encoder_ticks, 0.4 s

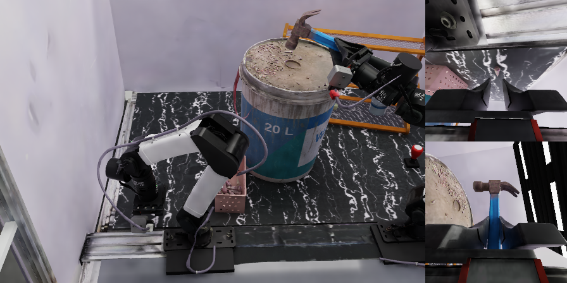R joints 62 55 59 14 14 -89, 221 -47 482, 65 71 28, -14 -25 96, 25. L joints 67 67 35 -62 7 -106, 110 425 48, 10 -10 -99, 12 99 -9, 31. Camera -738 297 997, 76 -3 -65, -4 -100 0
2750,2677,2715,2203,2203,1031,25,2811,2815,2452,1348,2125,839,31

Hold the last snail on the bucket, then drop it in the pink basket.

2750,2677,2715,2203,2203,1031,0,2804,2863,2403,1430,2135,831,32
